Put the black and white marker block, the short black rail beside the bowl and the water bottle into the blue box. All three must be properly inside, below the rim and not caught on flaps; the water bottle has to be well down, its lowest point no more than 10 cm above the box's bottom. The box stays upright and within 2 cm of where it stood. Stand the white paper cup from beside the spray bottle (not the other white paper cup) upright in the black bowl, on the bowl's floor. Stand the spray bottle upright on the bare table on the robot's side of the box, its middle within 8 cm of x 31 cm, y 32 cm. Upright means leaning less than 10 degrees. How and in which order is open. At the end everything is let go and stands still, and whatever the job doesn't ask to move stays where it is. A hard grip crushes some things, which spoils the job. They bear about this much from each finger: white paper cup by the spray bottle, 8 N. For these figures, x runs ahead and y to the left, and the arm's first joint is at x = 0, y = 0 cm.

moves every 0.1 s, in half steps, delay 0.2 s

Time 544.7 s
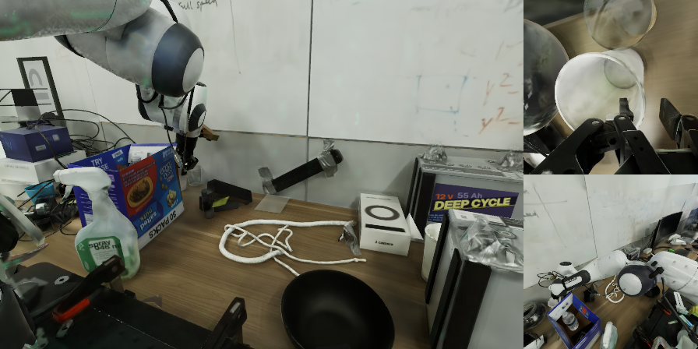C520 R421583487467591525571541443031e452487357

R504512511
R507508510
R505508509
R506508507
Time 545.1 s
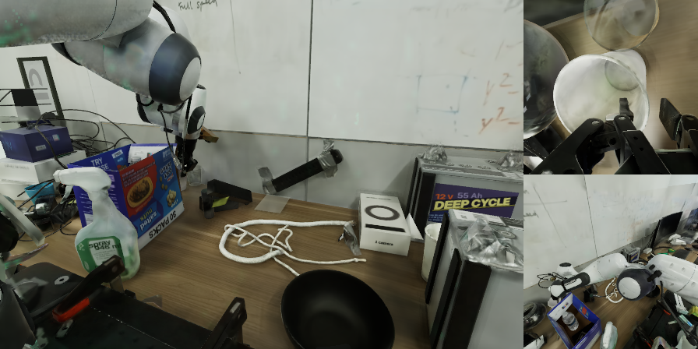C520 R420584487467591525571541443031e451490357

R502508505
R501506503
R499504502
hold
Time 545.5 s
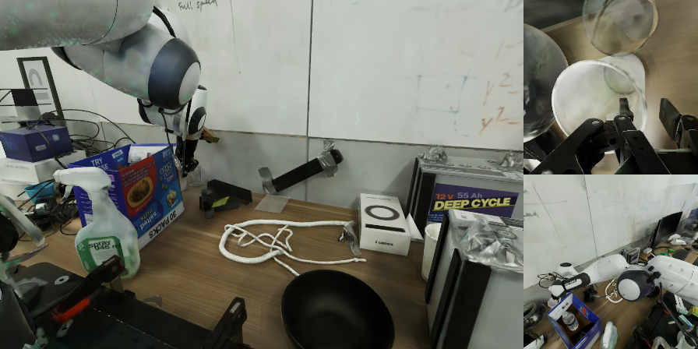C520 R421585488468591526571541443031e451491357

hold
hold
hold
hold
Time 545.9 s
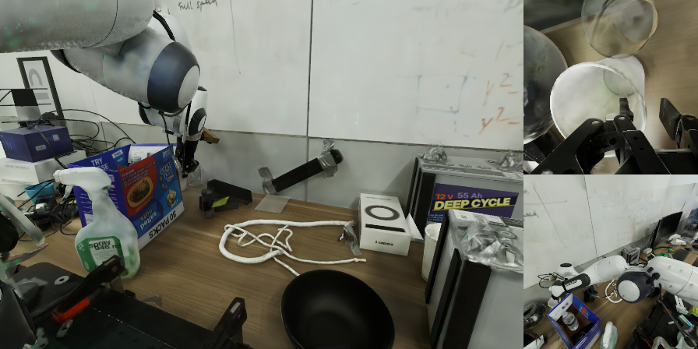C520 R421586488468591526571542443031e450492357

hold
R498498499499498502476
R501498498500498500476
R501500498500500500478
R503500499500500500487
